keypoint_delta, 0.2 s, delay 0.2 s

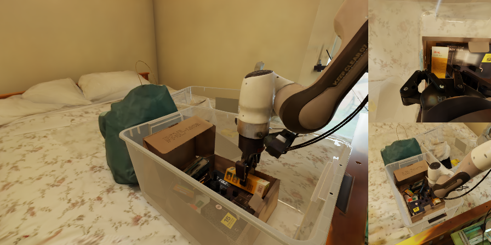R 209 424 464, 4 100 -4, -68 0 -73, 58. Camera 441, 0 42 91, 100 1 0

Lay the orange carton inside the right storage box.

R496502501497500499503500505
